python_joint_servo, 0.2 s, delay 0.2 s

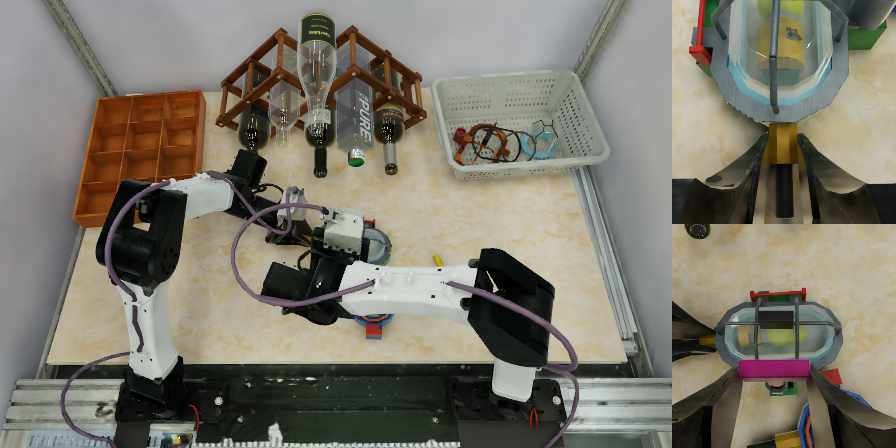R joints 73 102 73 -48 69 78, 248 -19 140, 90 -21 -38, -24 -97 -3, 46. L joints -18 118 70 -29 62 76, 331 59 24, -17 -88 -45, -98 20 -2, 20. Camera -153 -37 957, 48 4 -87, 0 -100 -4
right.servo_j([1.273, 1.784, 1.277, -0.842, 1.198, 1.356])
right.gripper.move(0.046)
left.servo_j([-0.312, 2.067, 1.229, -0.499, 1.081, 1.334])
left.gripper.move(0.020)

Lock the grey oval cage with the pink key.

right.servo_j([1.252, 1.708, 1.224, -0.790, 1.156, 1.239])
right.gripper.move(0.000)
left.servo_j([-0.312, 2.067, 1.229, -0.499, 1.079, 1.335])
left.gripper.move(0.044)
